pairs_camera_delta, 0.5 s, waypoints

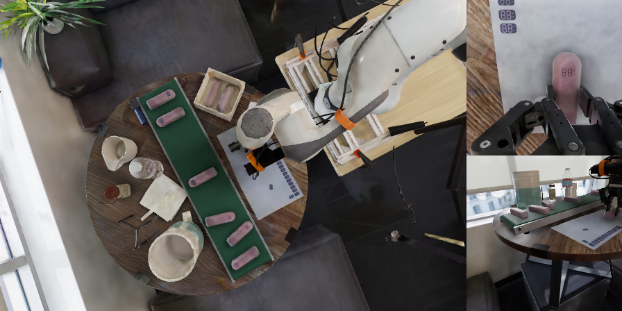R 49 -45 946, 0 8 100, -88 47 -4, 30. Camera 963, 0 -8 -100

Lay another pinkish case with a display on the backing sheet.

position x=-1 y=+0 z=+1 rotation rx=+0.0 ry=+0.0 rz=-0.5 grip=+14
